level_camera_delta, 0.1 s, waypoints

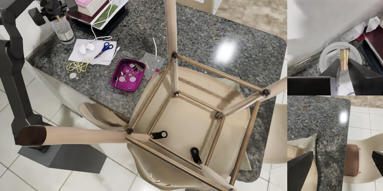R 473 371 167, 26 65 71, 94 0 -34, 86. L -397 502 667, -31 82 48, 82 -2 57, 10. Camera 648, 0 89 46, 100 0 0

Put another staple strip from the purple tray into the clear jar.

R500500500 L500500500500500501506
